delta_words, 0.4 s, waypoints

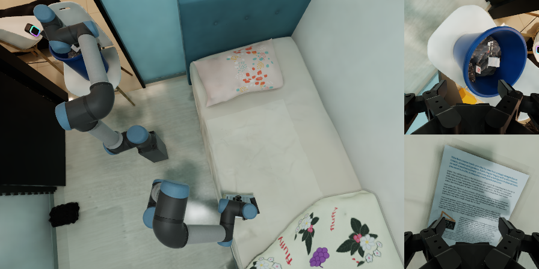R 243 1352 -101, 0 100 0, 26 0 -97, 85. L -773 966 848, -23 93 30, -81 -35 47, 82. Camera 1401, 0 96 27, 100 0 0

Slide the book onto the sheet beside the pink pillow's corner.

R left 1 down 1 open 1 L right 0 tipaway 0 open 1
